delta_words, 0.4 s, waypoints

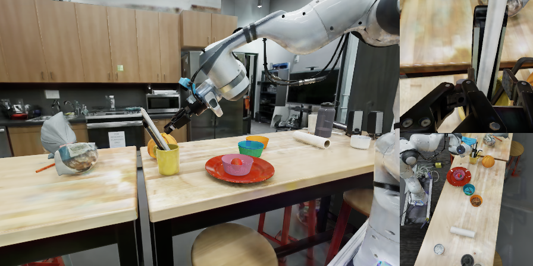R -120 156 693, -77 63 -10, -18 -6 98, 38. Camera 330, 0 24 97, 100 1 0

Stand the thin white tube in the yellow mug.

R right 34 up 34 away 1 tipaway 0 close 1
